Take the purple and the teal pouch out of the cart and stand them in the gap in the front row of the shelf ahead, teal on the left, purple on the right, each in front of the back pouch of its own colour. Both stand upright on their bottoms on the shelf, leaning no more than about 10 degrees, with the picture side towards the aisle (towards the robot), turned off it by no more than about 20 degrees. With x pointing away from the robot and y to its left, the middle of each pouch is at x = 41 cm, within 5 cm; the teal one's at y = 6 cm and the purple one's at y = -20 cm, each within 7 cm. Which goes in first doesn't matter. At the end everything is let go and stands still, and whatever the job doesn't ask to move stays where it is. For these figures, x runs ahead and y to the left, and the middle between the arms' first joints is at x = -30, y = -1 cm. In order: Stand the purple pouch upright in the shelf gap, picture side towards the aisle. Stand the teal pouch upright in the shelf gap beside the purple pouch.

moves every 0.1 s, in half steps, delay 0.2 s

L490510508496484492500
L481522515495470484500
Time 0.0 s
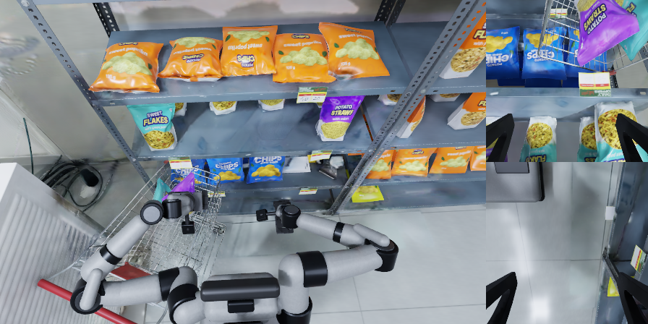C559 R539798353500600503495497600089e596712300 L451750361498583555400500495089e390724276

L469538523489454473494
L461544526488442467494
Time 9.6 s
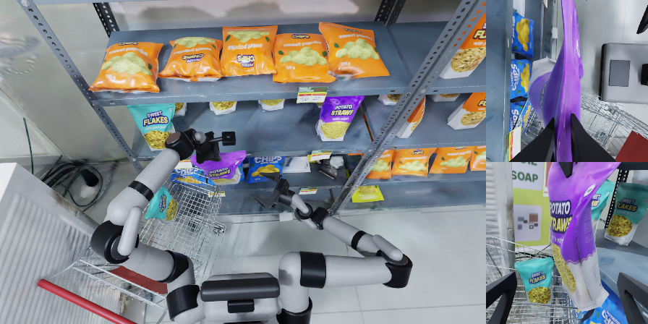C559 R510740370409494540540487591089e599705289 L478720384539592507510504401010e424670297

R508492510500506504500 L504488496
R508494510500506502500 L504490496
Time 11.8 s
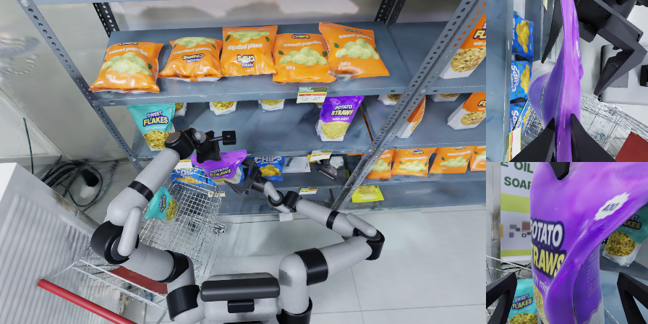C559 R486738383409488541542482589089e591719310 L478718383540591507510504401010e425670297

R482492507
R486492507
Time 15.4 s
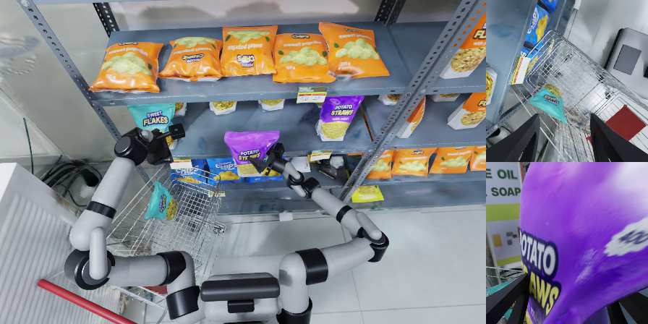C559 R509735404412490546546503589064e593717308 L435711380528594519542506409044e411673284

R585504570484504505490 L442608503500474506500
R572504576488502503490 L450614506498474504500
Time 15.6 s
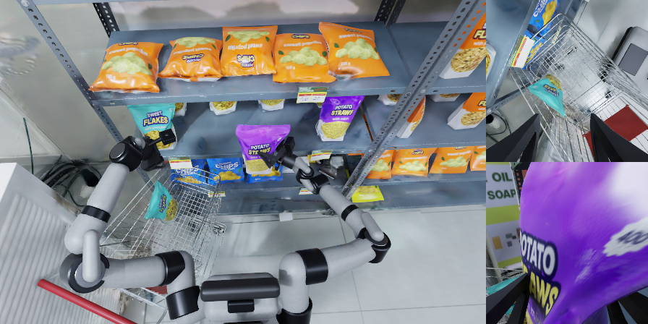C559 R519736410413492548547509588063e594716307 L426720380524595522551507414044e407676282

R550504582492500504490 L454622506498474504500
R534504588494498504490 L454626504496474504500
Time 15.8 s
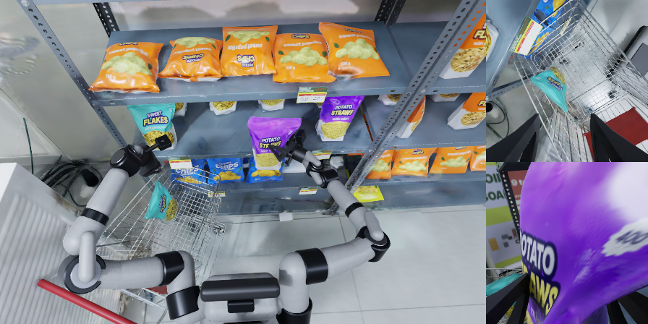C559 R529736417414494551549513586063e593717309 L420729381519595525559510420044e404680283

R518504587 L456628502496476504500
R508502582 L456626504496476504500
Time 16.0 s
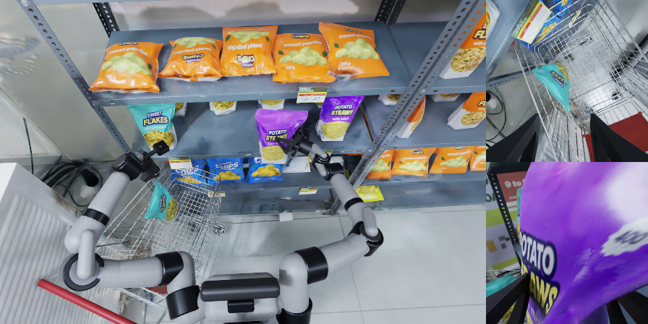C559 R536736426414494551550516585063e590720314 L415741382514595527566512425044e401685284

R493496568e429522565 L458626502496476502500
R479492555e425510558 L456624504498474504500e481566527
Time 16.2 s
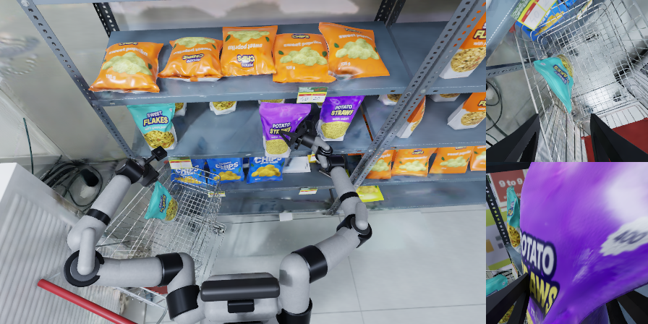C559 R539738436415495552550516585063e584723321 L410753383510596528571513431044e399690287

R476502537500496504490 L452620506498474506500e487566529
R479512525 L454628502496474504500
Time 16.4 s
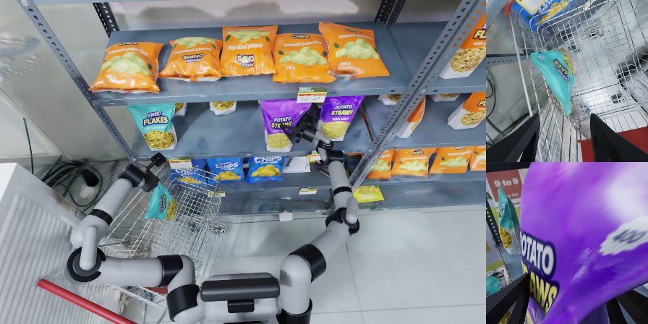C559 R540737443415495552551516585063e577725328 L406765384506596528577513437044e397695290

R485514511 L458616500496478504500
R490506506 L470596503498484504500
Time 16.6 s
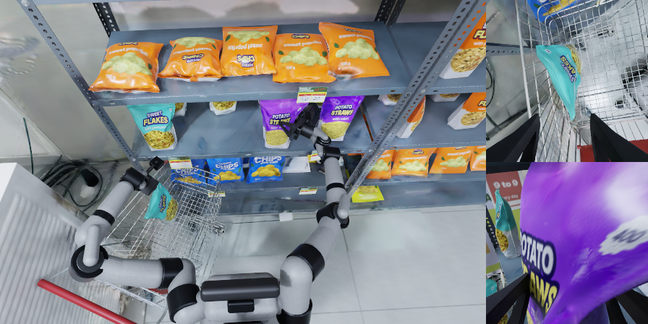C559 R539739446414494552550516585063e571726332 L401776385502596529582515445044e396702293

R492498500 L478566505500488502500
R494494500 L486544505500492502500
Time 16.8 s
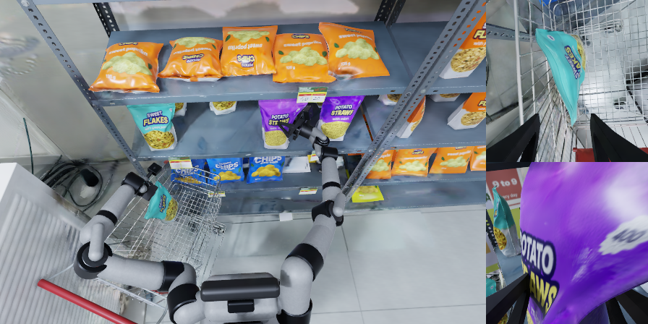C559 R538741447414495551550517585063e567726334 L397788384499596527586515452044e396707296

R494494500 L496520504
R494494500 L502504504
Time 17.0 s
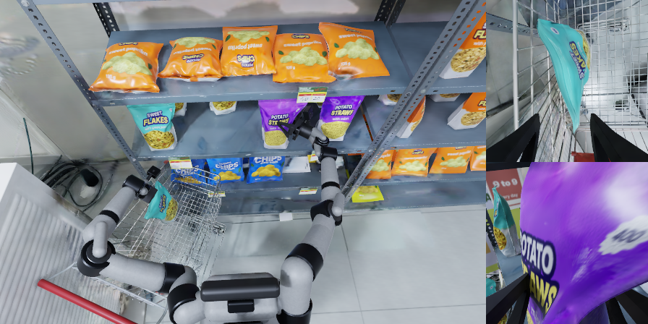C559 R538741447414494551550517585063e567726334 L394794384497596527588515455044e396709297

R496494498 L502498504
R496492498 L502498504
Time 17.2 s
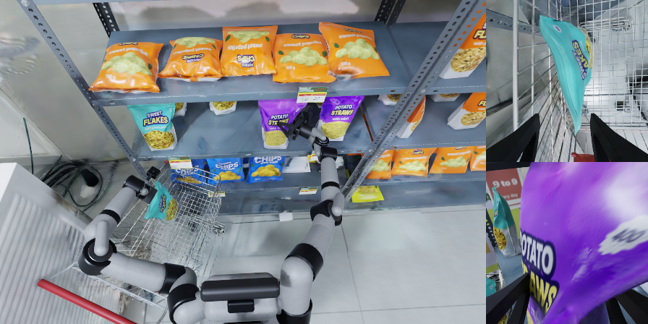C559 R538741448414494551550517585063e567726334 L394796384496596526588516456044e396710298

R494492498 L502498504
R496496500 L502498504
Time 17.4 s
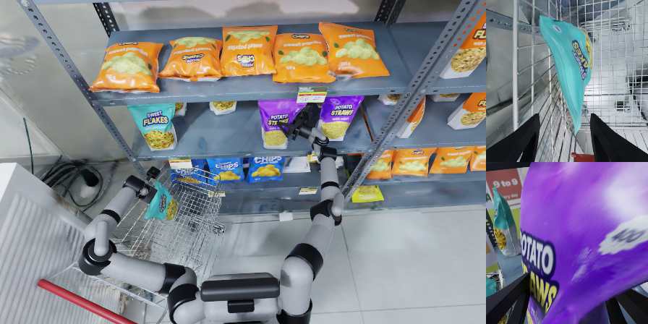C559 R538741447414494551550517585063e567726334 L394796384496596526588516456044e396710298

L502498504
hold
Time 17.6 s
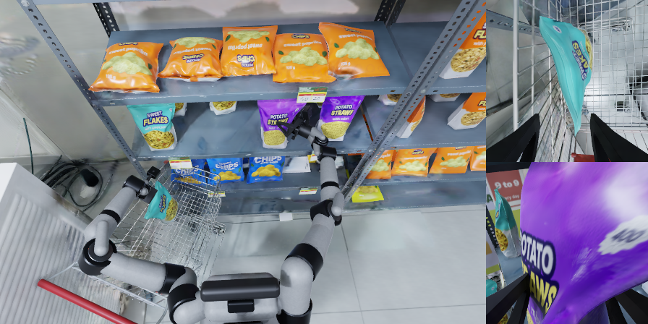C559 R537740447414494551549517586063e567726334 L394795385496596527588516456044e396710298

hold
hold
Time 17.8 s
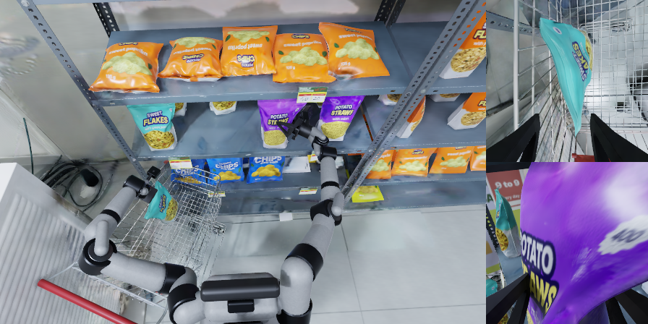C559 R537740447414494551549517586063e566726334 L394795385496596527588516456044e396710298

hold
R500502500500500500529 L498530506
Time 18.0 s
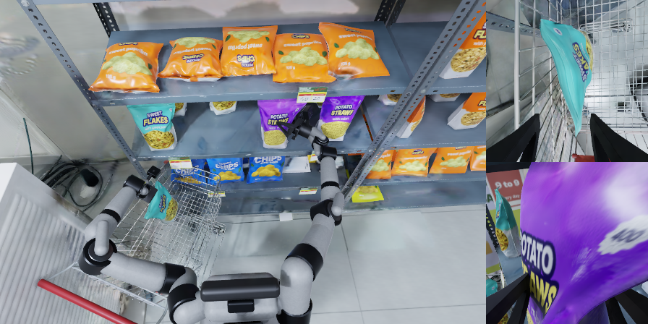C559 R537740447414494551549517586063e566726334 L394795385496596527588516456044e396710298

R500502500500500500529 L497560512
R500502500500500500525 L500568506
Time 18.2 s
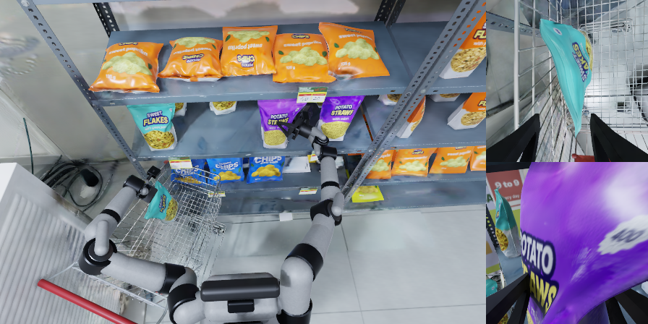C559 R538740447414494551549517586064e566726334 L394796386496596528588516456044e397710299

R498510498498500500506 L502570504
R500518498 L501566514
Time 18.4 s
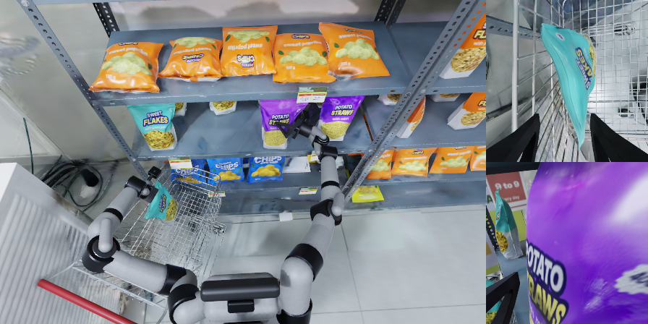C559 R538738448414493551549516586087e566725334 L394802387496596528588516456044e398713302

R514514491498506500500 L501564516e528514543
R531518483496514500500 L502566508e530510543
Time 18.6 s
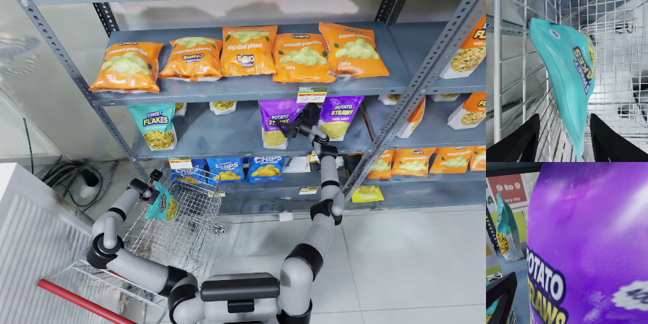C559 R537737448414492550549516586089e567725334 L394808389496596528588516456044e399715305

R557514477496524498500 L498558506
R575510472498530498500 L500556508
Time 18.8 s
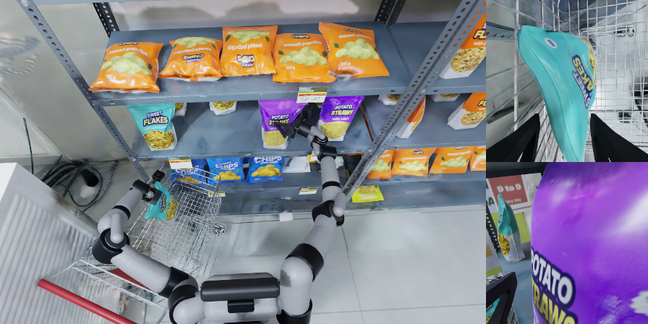C559 R536737446415492551550516585089e570726332 L394814391497596528588516456044e402717308

R576510460498528498500 L500542500498498500460
R571514449498526498500 L504522498498500500460e517494521
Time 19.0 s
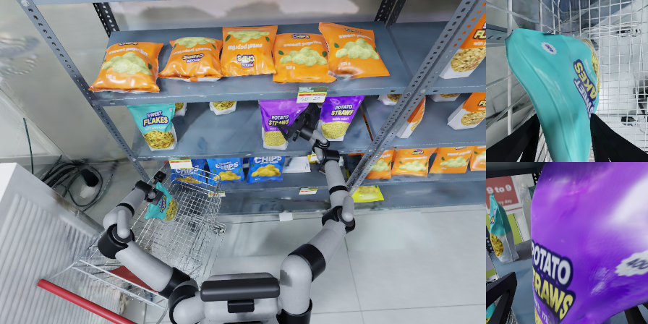C559 R541737444419492558557517581089e578726327 L394819392496596528588517456044e404719312

R548514466498516498500 L502504500500500500471e517482519
R532514457496508500500 L492502496498502504481
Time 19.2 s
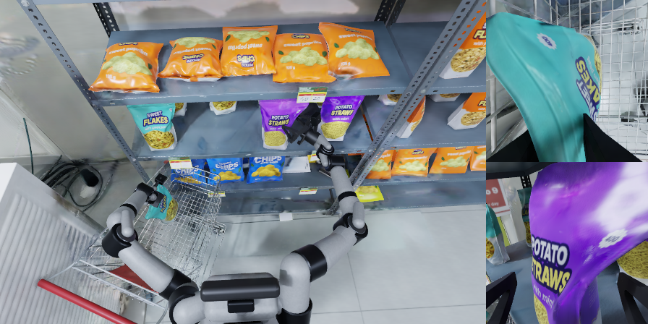C559 R547737440425492565564516575090e585725320 L394823392497596528589515457025e405721314

R519508445 L492500496498500504482
R519512439 L492502494498500504483
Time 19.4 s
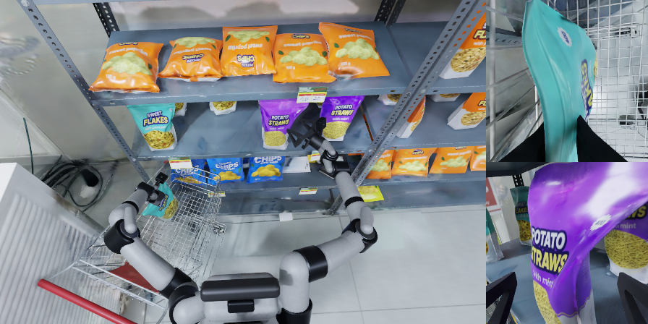C559 R551738436428492568567516573090e590723315 L395823393497596528589515456018e407720315

R526512465 L490502494498500502483
R521512471 L490502494
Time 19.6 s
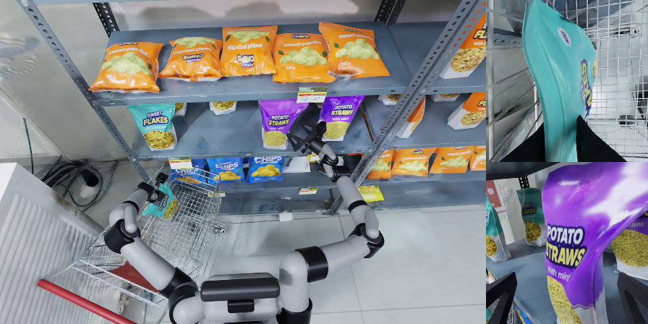C559 R551738430427492568566516573090e593720311 L395823393497596528589515456018e407719315

R509510470 L490504494e508490508
R508512468 L492504494e510490508
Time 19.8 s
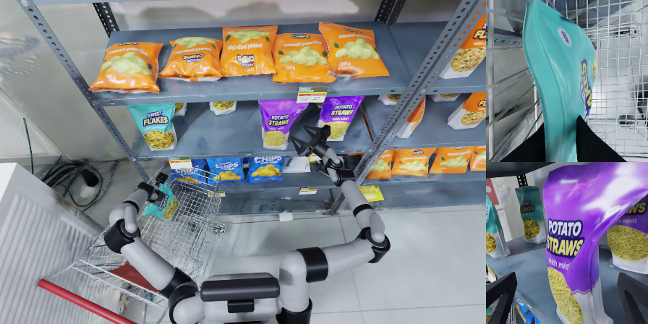C559 R554738427428492569567516572090e595718307 L395823393497596528589515456017e407719316

R517512475 L494500498
R513510481 L494500498
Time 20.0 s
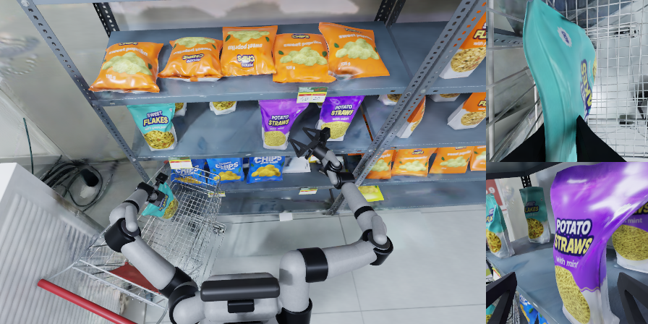C559 R553738424427492568567516573090e596717305 L395823393498596528588515456017e408718316

R509510484 L494500498
R507512486 L494500498
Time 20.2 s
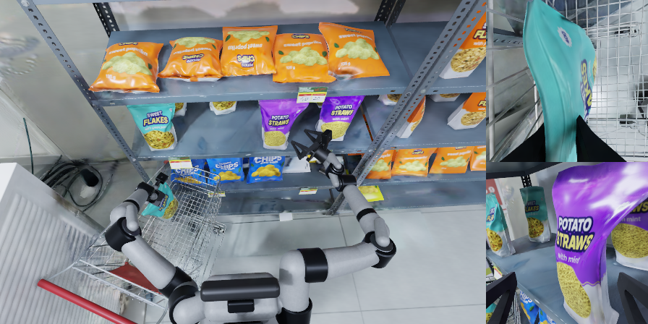C559 R554738422428492569567516573090e597716303 L395823393497596528588515456017e408718316

R509510486 L494500498
R509510486 L494500498
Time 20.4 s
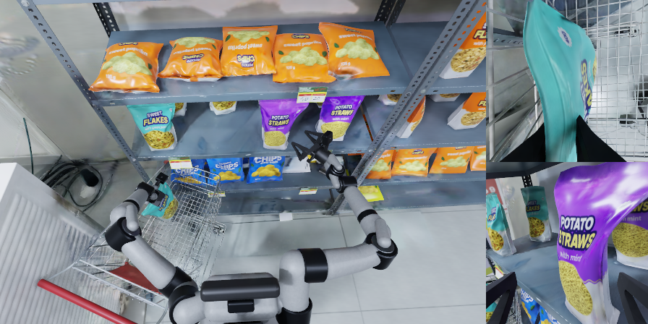C559 R555738420428492568567516573090e597715302 L395823392497596528588515456017e408718317

R507510486
R506512490
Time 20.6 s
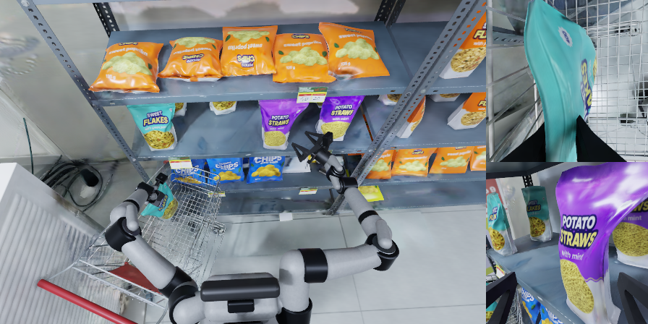C559 R555738419428492568567516573090e597714301 L395823392497596527588515456017e408718317

R506512494
R506510496 L504500502
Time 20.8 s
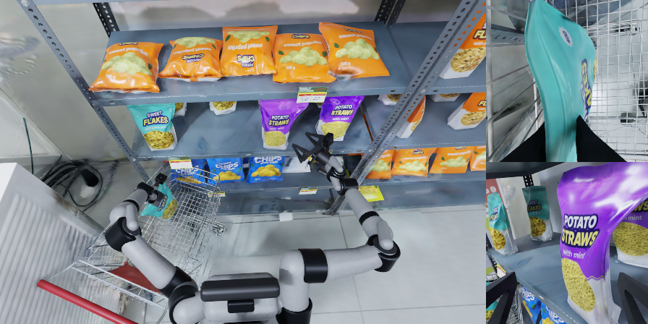C559 R555738418428492569567516573090e598714301 L394823392497596527588516456017e408718317

R504510498
R504510498
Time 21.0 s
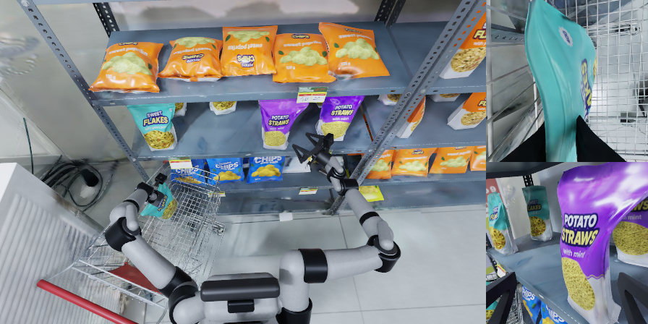C559 R555738418428492569567516572090e598714300 L394823392496596527588516456017e408718317

R504510498
R502508498
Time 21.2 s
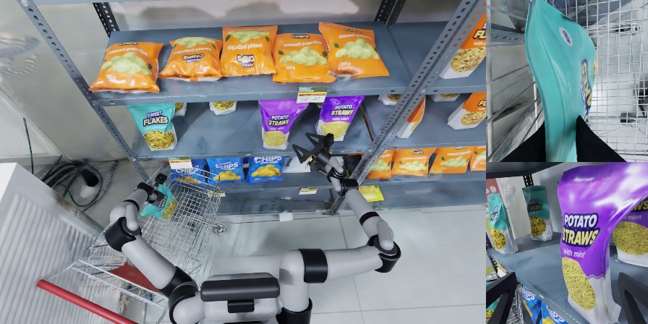C559 R555738418428493569567516572090e598714300 L394823392496596527588516456017e408718317

hold
hold
